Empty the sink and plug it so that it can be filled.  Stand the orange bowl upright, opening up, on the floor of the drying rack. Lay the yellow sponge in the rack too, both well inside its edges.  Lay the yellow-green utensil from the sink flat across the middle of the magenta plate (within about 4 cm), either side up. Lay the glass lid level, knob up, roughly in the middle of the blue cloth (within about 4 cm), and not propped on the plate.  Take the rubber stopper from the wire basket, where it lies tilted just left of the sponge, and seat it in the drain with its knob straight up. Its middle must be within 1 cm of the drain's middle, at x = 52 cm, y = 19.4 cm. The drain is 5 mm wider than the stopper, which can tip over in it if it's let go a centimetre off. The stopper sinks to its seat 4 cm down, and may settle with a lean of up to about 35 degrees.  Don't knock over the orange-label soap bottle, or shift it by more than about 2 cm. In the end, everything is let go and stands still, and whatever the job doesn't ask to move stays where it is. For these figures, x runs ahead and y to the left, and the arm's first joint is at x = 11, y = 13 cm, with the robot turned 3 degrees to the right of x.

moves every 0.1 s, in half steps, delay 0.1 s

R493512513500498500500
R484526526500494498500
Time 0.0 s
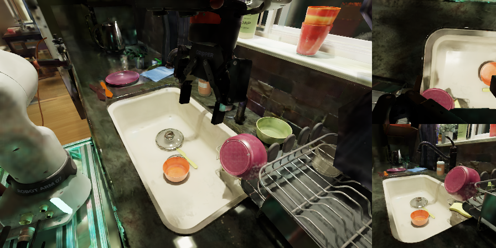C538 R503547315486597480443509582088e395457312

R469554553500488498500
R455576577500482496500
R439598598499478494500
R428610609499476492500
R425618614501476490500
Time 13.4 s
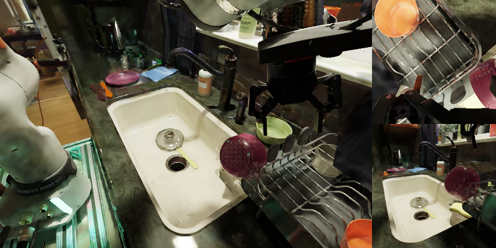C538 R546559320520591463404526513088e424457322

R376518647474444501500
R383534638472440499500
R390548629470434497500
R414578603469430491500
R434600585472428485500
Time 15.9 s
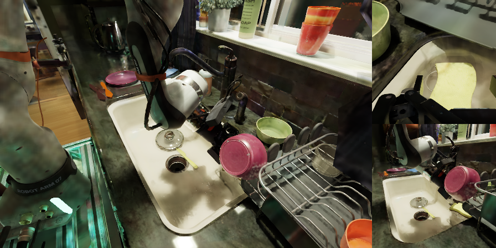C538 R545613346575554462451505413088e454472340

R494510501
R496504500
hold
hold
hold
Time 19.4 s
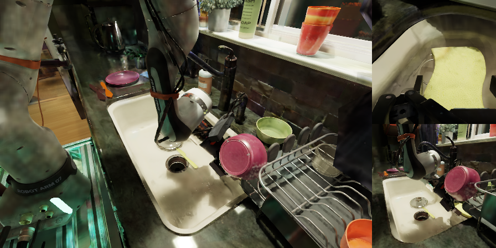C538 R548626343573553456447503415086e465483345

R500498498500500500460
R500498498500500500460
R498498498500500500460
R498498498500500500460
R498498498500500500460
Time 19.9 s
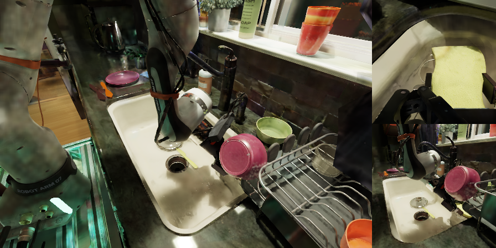C538 R549626343573553456447503415066e464483345

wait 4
R494480501
R488462503
R477440510502500500490
R464420518504500500490
R433416535512502499490
R408418549520502496490
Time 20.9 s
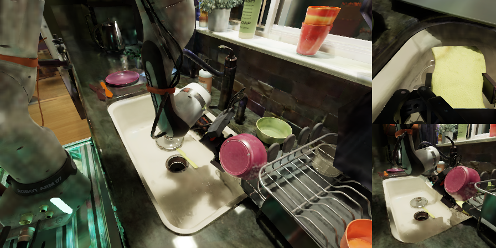C538 R546619344573552456445507417066e459478344

R389426559525504493490
R377430562531506491490
R377424560535510493490
R379414558535512493490
R392384547534520501490
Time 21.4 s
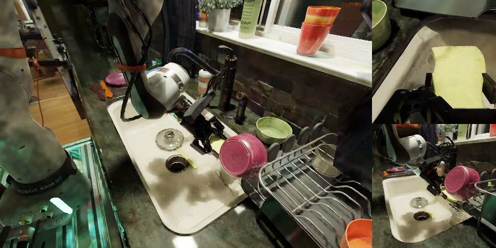C538 R528608356573556461441522422066e442467340

R403358536533524509490
R427326517528530519490
R448302503521532528490
R474294482517534530490
R493298467513534531490
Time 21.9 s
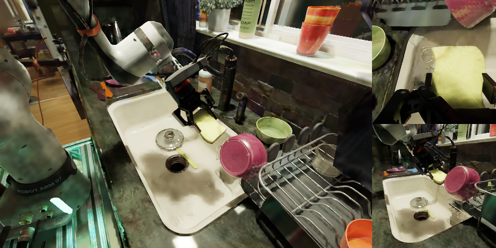C538 R516581358554571455421525444066e418457329

R530326433509532525490
R560358410506528520490
R591410387503522514490
R612448372501516508490
R625474365500512504490
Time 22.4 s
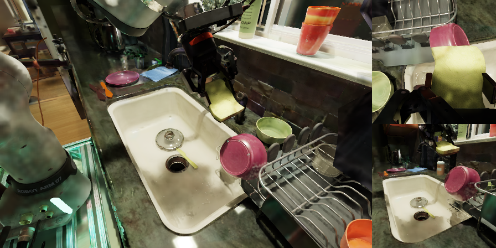C538 R524555341537578449409519462066e406456320

R636486366500508500490
R646490367500504498490
R652492367498504496490
R656498368496504496490
R660506370492502497490
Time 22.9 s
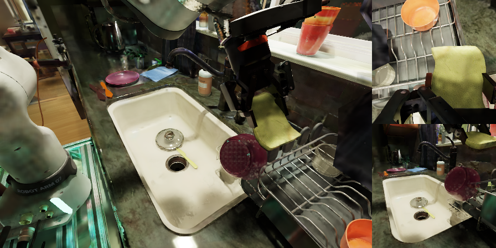C538 R544553314533579448406520471066e418457321

R654550390484500504490
R648590411475498509490
R620628454469496515490
R597648488468494517490
R573636509473494513490
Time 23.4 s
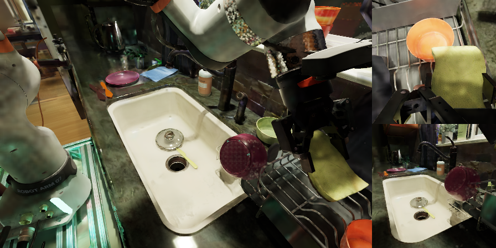C538 R562568298527574439405510471066e439462325

R556614515479496508490
R541578512486498501490
R535548507490498497490
R530520503494498497490
R526504501493496495490
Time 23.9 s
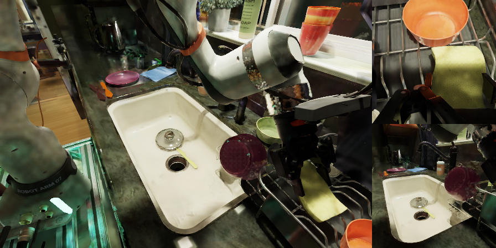C538 R566586299523571434405503470066e454470330

R524496502495496494490
R522496502496496496490
R522498504496496496490
R522498504496496496490
R518500504
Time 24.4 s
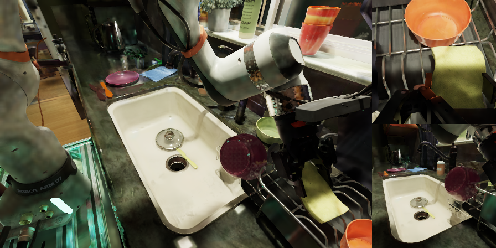C538 R567585299524570433405504469066e455471330

R514502503
R508502501
R504502500
hold
hold
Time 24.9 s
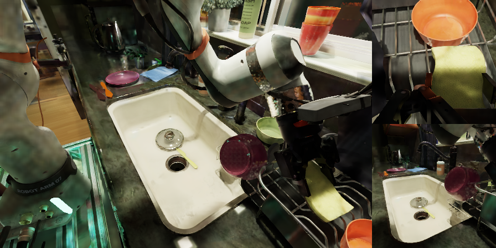C538 R569585299526569433405505469066e456472331

hold
hold
R498498500502500500522
R498498502502500500522
R496496504502500500522
R496496504502500500516
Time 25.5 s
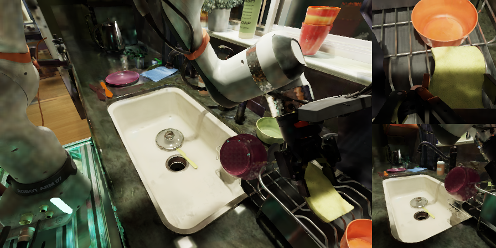C538 R569585299526569433405505469081e456472331

R495474507500500500507
R495452507
R475412509515506492500
R451378509529512487500
R404370527550524481500
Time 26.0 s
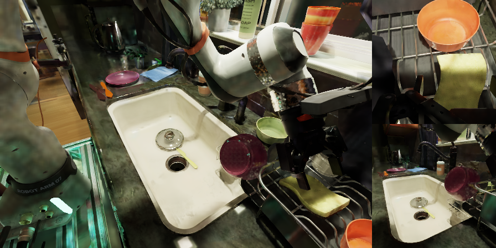C538 R571578301528571435405511471088e450468329

R362378548566530475500
R331412583566532475500
R316444608560534478500
R312478635549536483500
R318500650539534486500
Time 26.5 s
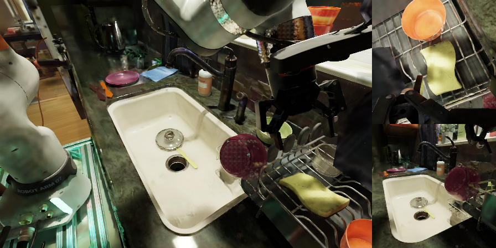C538 R550560314529585457405532500088e426458322

R324514654531536489500
R327520645527538491500
R334534635525540493500
R340546626525540493500
R348572613523540494500
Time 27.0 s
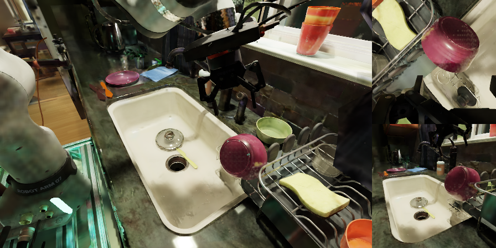C538 R525565344529590467411538527088e409456321

R355592605523542494500
R372618593523540494500
R386636584522540494500
R401656572522538496500
R412668567520536498500
